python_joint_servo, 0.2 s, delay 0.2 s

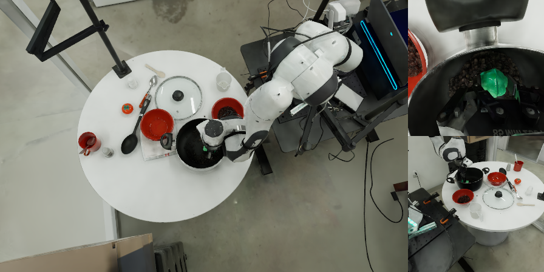R joints 37 41 -16 -127 35 164 22, 494 143 39, 0 0 -100, 51 86 -1, 53. Camera 626 450 1430, -8 -26 -96, -95 31 0
arm.servo_j([0.646, 0.710, -0.274, -2.213, 0.609, 2.857, 0.385])
arm.gripper.move(0.053)

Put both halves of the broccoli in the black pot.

arm.servo_j([0.646, 0.712, -0.274, -2.209, 0.610, 2.857, 0.383])
arm.gripper.move(0.018)
